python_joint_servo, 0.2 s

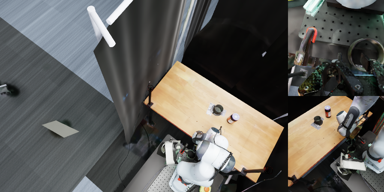R joints 18 2 -10 -165 -3 138 -2, 194 20 38, -51 -11 -85, -20 98 -1, 42. Camera -253 241 1870, 28 25 -93, 66 -75 0
arm.servo_j([0.310, 0.038, -0.173, -2.881, -0.051, 2.407, -0.030])
arm.gripper.move(0.042)

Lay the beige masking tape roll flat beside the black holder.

arm.servo_j([0.306, 0.060, -0.172, -2.915, -0.025, 2.488, -0.060])
